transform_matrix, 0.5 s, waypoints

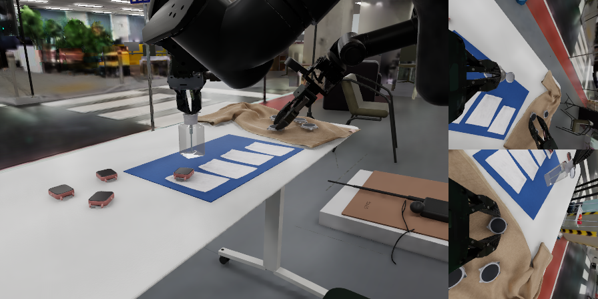R 481 -356 26, 55 33 -76, 57 -82 6, 51. L 549 8 128, 40 -51 -76, -79 -61 0, 2. Camera -59 667 306, 57 -76 -30, -80 -60 0
right matrix: 0.607 0.570 0.554 0.481 0.465 -0.820 0.334 -0.356 0.644 0.055 -0.763 0.026; gripper: 0.051
left matrix: 0.463 -0.792 0.399 0.549 -0.603 -0.611 -0.513 0.008 0.650 -0.003 -0.760 0.128; gripper: 0.002

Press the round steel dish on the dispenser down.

right matrix: 0.609 0.569 0.553 0.478 0.466 -0.821 0.331 -0.345 0.642 0.056 -0.765 0.049; gripper: 0.040
left matrix: 0.491 -0.767 0.414 0.550 -0.588 -0.642 -0.492 0.024 0.643 -0.002 -0.766 0.143; gripper: 0.042
